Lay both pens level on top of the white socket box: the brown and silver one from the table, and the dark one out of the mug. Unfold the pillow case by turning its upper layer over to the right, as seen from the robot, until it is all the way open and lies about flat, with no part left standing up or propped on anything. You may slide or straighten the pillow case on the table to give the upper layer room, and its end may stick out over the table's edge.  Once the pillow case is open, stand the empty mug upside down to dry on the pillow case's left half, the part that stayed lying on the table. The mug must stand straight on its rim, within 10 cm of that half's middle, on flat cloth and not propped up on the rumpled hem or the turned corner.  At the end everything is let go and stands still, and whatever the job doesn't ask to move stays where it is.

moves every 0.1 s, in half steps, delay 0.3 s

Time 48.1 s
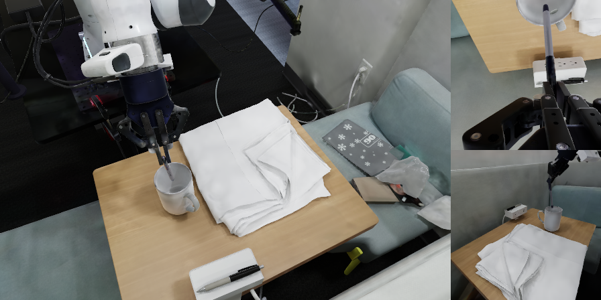C552 R472615335515587453597497525011e435482431

R527478446529526485490e547508521
R526478432534534482490e558516507
R524478419534536482490
R522484419532534484490
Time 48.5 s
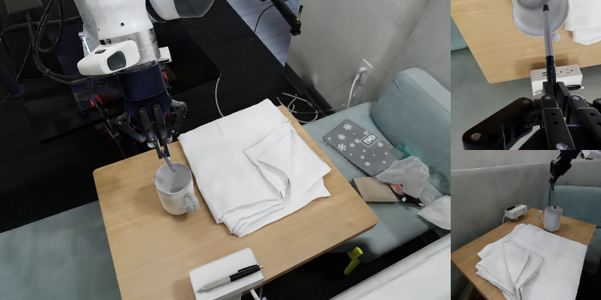C552 R472616338517590460597491522011e436481435

R519494424531534486490
R519500426533534486490
R520510429533534486490
R523514427533534486490
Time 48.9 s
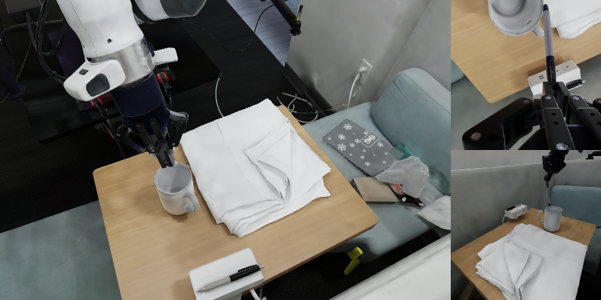C552 R475613331523594475597477501011e441483434

R522524429536534485490
R524530429536534485490
R522538429536534485490
R522542429536534485490
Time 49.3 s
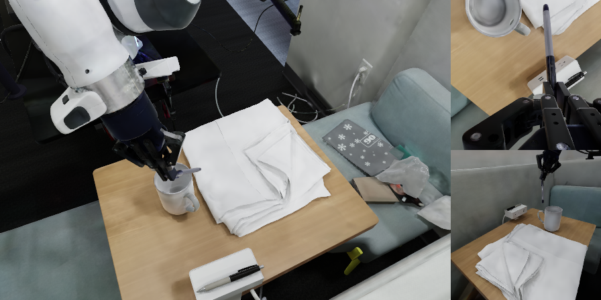C552 R477613324529595487593469479011e448488429

R522550429538534485490
R522556431538534485490
R522562431538532483490
R523568433540532483490
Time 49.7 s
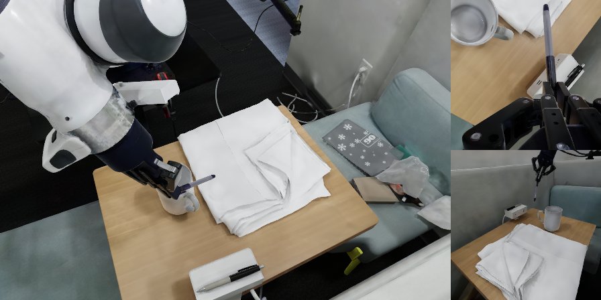C552 R479617316538592498583464457011e454496420

R521572433540532483490
R521576433540532483490
R521580433540532481490
R523582435540532481490
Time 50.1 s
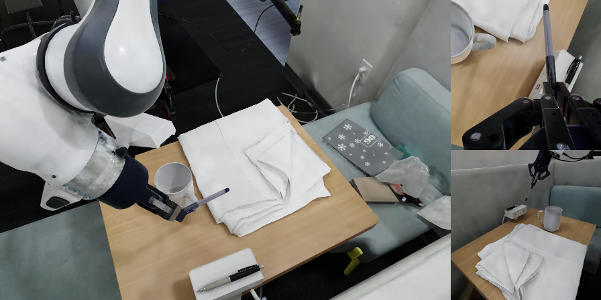C552 R481623309548587506570466438011e457506408

R521584437543532480490
R520584439543532480490e451620409
R519584445538528481490e449618419
R518580451534524484490
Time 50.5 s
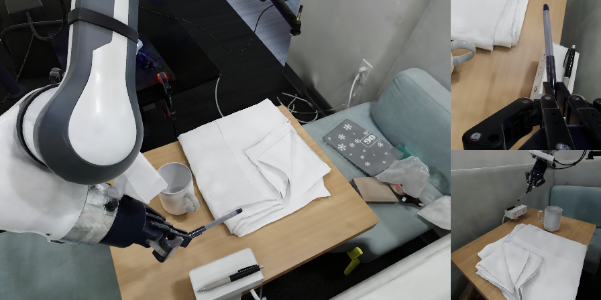C552 R484632301559580512554472421011e455519396

R516570460527518487490
R514562472520510492490
R512554482513504494490
R510546490511502498490
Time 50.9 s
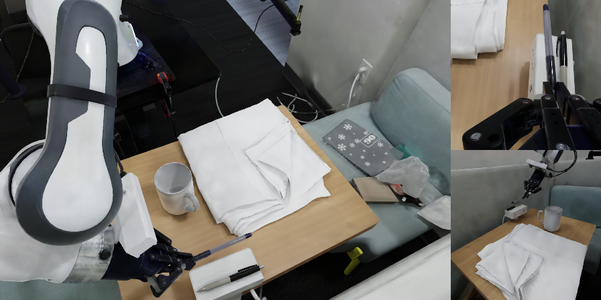C552 R485643294568572514539481410011e450532387

R509540494509500498490
R507534495507500497490
R505532495507500497490
R501532494507502497490
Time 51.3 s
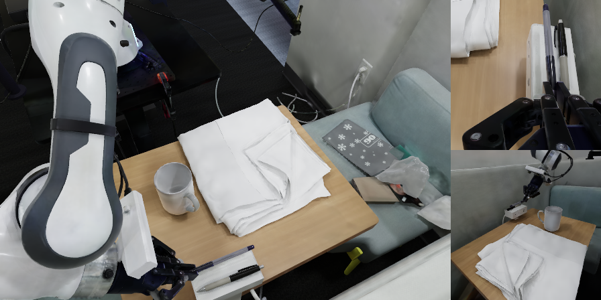C552 R486650292570570515536484408011e448539383

R501530494507502497490
R501530494507502497490
R501524494506500499490
R503520495
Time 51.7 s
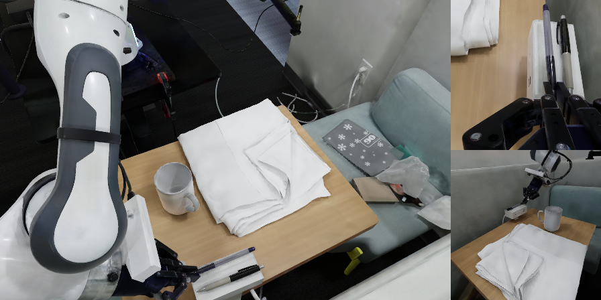C552 R486652292570570516536484408011e448541383

R503516495
R501516496
R500516498506502499490
R498514500
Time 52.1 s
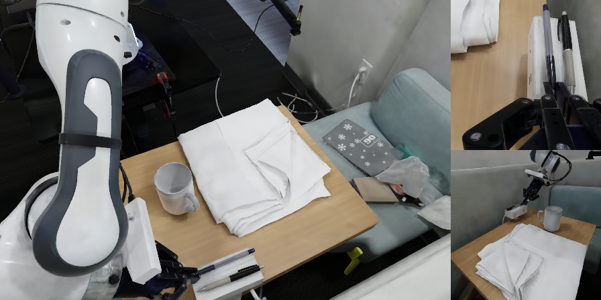C552 R486654292570570516537485408011e447543382

R498510500
R500504502
hold
R499502504
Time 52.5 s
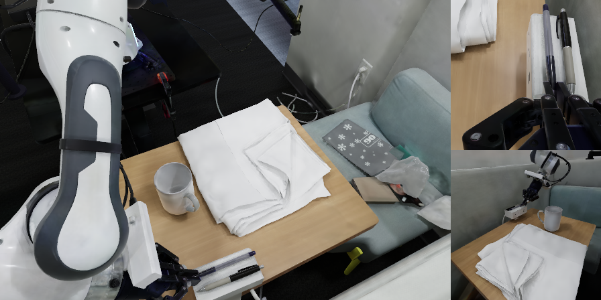C552 R487655291570569516535486407011e447545382

R499502504
R499502504
R499502504
R499502504
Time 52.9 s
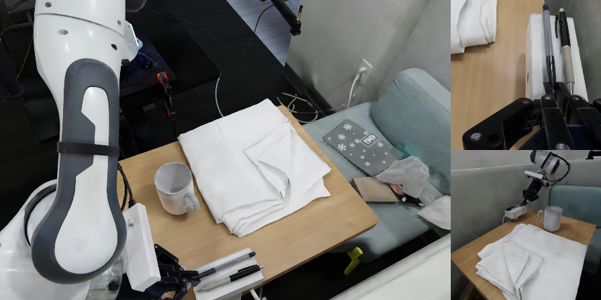C552 R487655291571569517535487407011e446546381

R499502504500500500514
R499502504500500500513
R499502504500500500513
R499504504500500500505
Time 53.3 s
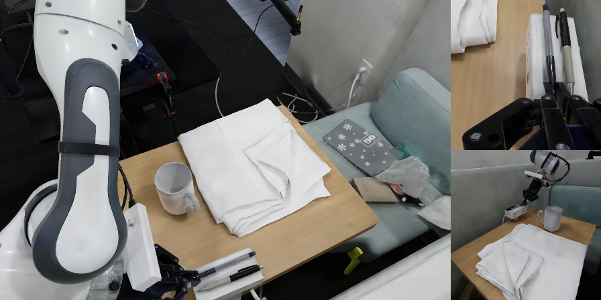C552 R487655291570569517536487407011e446546381

R497504504
R497504504
R497504504
R497504504
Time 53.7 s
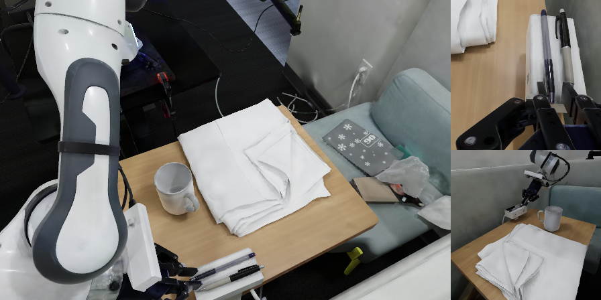C552 R487655291570569517536487408024e446545381

R497504504
R497504504
R497504504
R484466511499500506500
R468426516498502512500
R464420540495504527511
R470418557490508539511
R483428576487510546516
R490442594486512550507
R488452602486514552512
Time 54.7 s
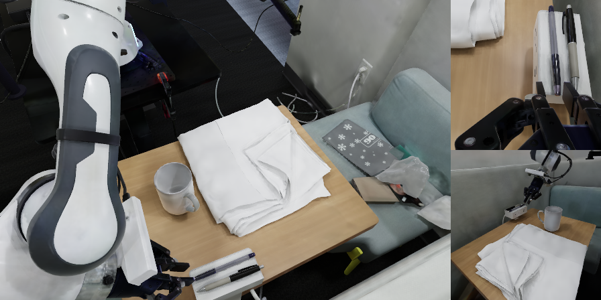C552 R482652293564575517538489408031e449540384

R482456602486514552506e561380624
R476456601486514550508e547394621
R472452599486514548500
R471450594487512546500
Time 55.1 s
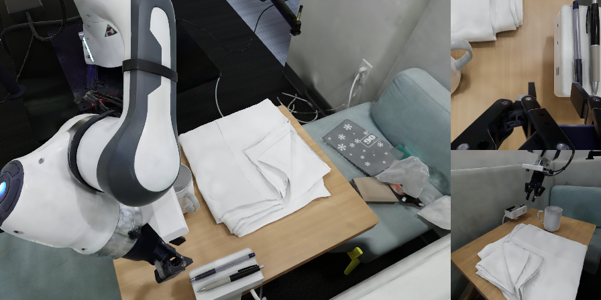C552 R481647303541590511537494407046e462525398

R474452593485512546500
R477456585486512542500
R481460576486512538500
R482464562488510530500
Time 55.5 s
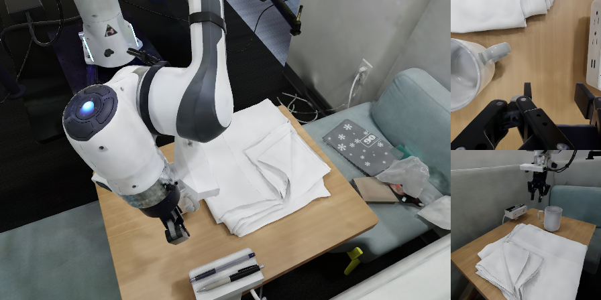C552 R478644316514599504535499406051e471516414

R484470538490508518500
R483474525491506515500
R482476517491506515500
R483476513491506515500
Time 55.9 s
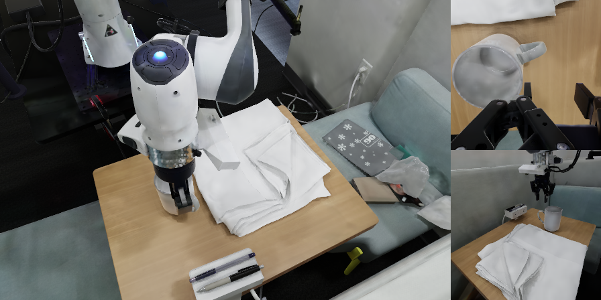C552 R477641328493600499532501405051e477512428

R489478514491506513500e507494536
R493480515492504511500e508496534
R493480513494504511500
R494480511492504511500
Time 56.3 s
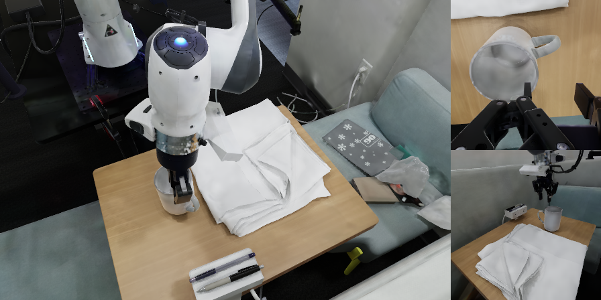C552 R475640332484599497530502405051e479512434

R496480507494504509500
R497482504495502505500
R498484502
R498484500
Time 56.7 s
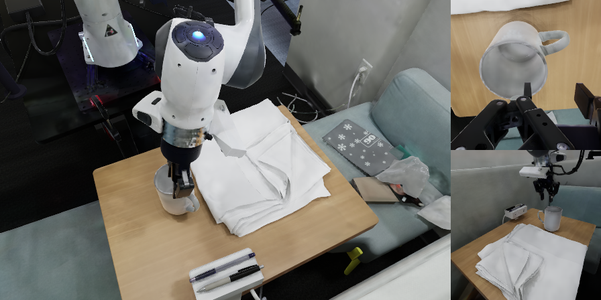C552 R474639334478597495529502404051e481513438

R498484498
R500482498
R502482498
R502486498
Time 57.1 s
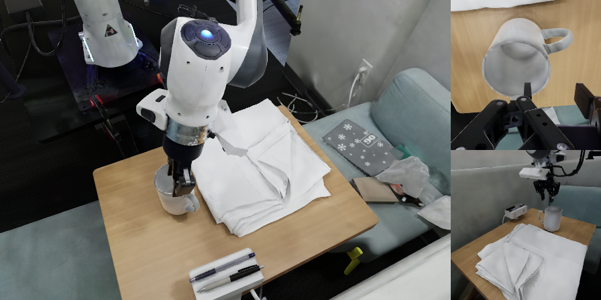C552 R474639335475597494529502404051e482514440

R504490503
R505496505
R505498505
R505498505
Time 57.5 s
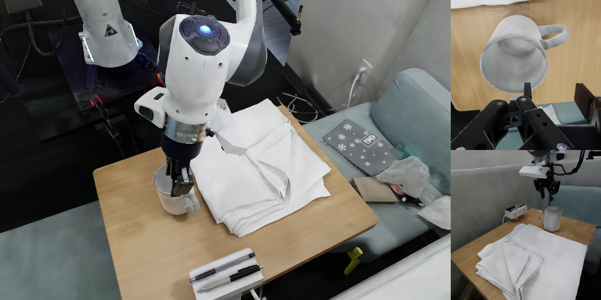C552 R473638334475597493528501404051e482514441

R505498503
R504498503
R504500503
hold
hold
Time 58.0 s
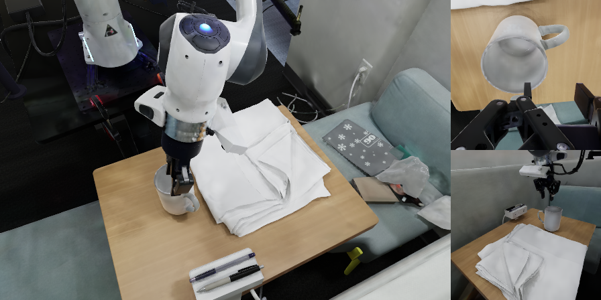C552 R474637334475597493528500404051e482513441

hold
hold
hold
R496530497500504500485
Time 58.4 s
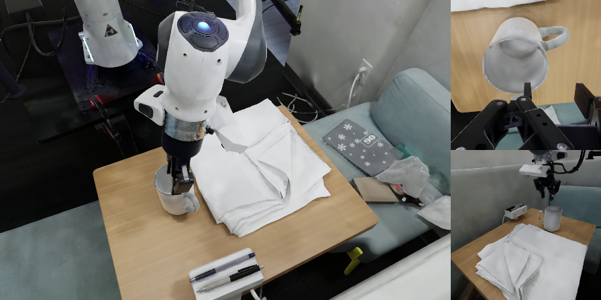C552 R474637335476597494528500404051e481512441

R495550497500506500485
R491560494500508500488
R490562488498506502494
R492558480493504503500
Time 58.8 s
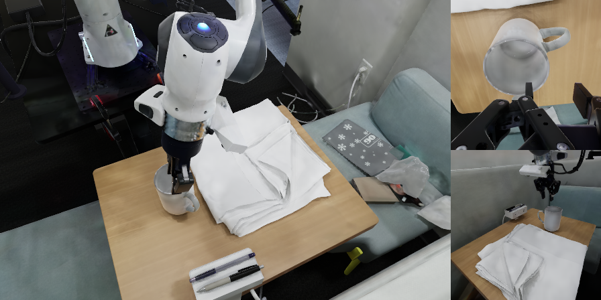C552 R474638336477597495527501404044e481513440

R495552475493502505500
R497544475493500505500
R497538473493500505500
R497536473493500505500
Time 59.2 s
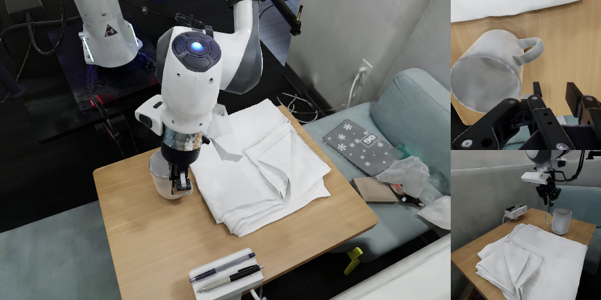C552 R473645338478598498523503403033e482515437

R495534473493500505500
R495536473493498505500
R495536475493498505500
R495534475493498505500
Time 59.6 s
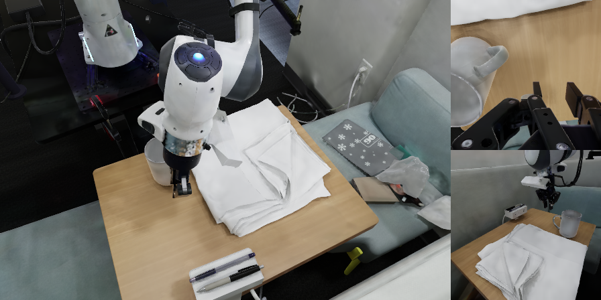C552 R473649338478598498523503403033e483517436

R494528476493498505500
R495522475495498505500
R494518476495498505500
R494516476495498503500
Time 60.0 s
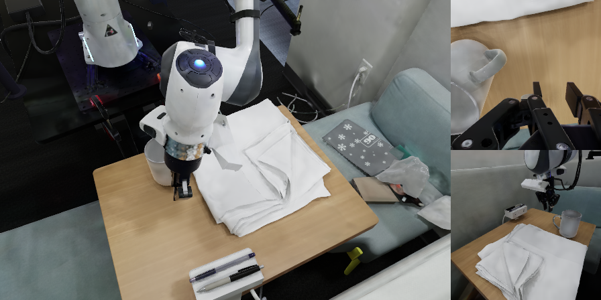C552 R473652337478597497523503403033e484519435

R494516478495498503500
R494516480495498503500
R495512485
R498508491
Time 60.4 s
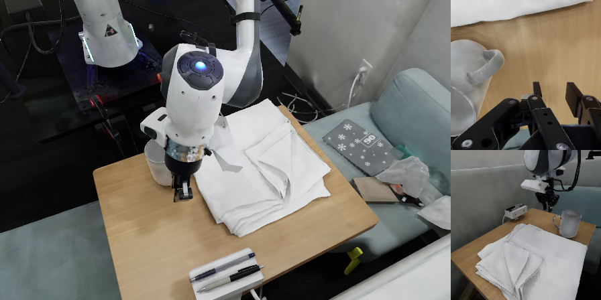C552 R473652337478597497523502403033e484520435

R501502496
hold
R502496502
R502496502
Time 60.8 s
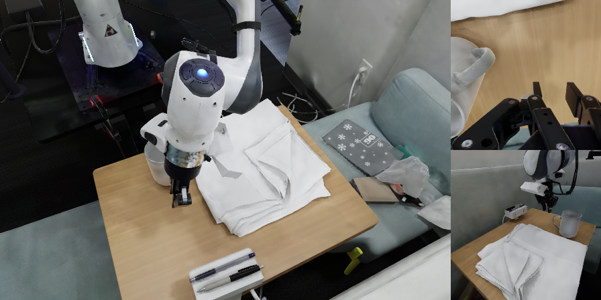C552 R472655334476597495523501403033e485522434

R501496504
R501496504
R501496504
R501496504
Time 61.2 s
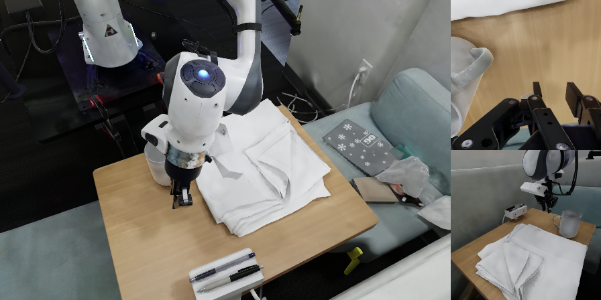C552 R473655334476597494524500403033e486523434

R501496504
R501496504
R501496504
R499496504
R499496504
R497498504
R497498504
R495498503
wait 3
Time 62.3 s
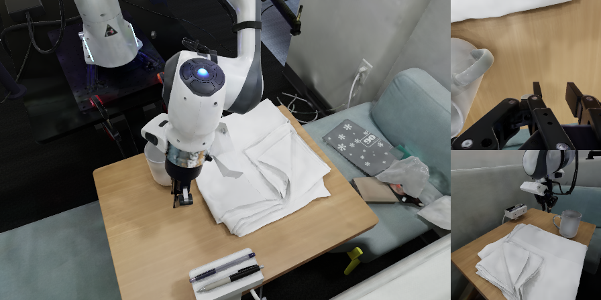C552 R473654334477597495523500403033e485522434

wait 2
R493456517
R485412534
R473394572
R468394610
